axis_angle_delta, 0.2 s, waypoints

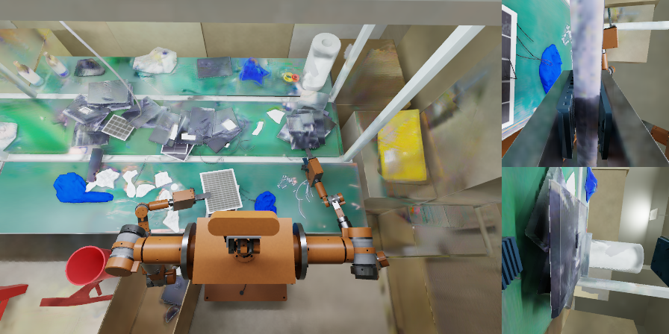R 515 -334 107, 96 23 -16, 15 8 99, 88. L 259 180 206, 26 -93 -28, 7 -27 96, 11. Camera -33 -8 1342, 36 -1 -93, 0 -100 1

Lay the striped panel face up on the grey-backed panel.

right position: 0.3 -1.2 -0.5; rotation: 0.89 -0.20 -0.40 2.4; gripper: 8.8
left position: -1.3 -1.0 -5.9; rotation: 0.94 0.30 0.17 8.5; gripper: 0.0
